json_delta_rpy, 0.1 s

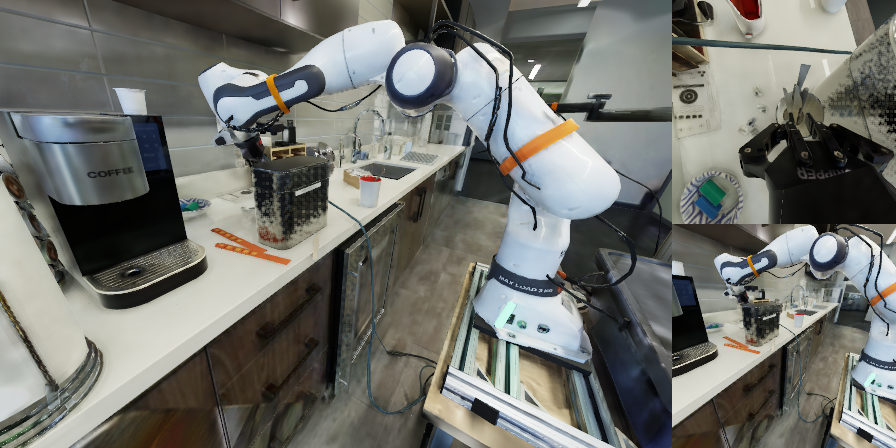R 724 63 124, -8 -43 -90, -98 18 0, 26. Camera 90 635 354, 49 -77 -40, -83 -55 5

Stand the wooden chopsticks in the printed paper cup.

{"arm": {"position": {"x": -1.6, "y": 1.0, "z": 13.2}, "rotation": {"roll": 0.4, "pitch": -1.6, "yaw": -2.3}, "grip": 0.29}}
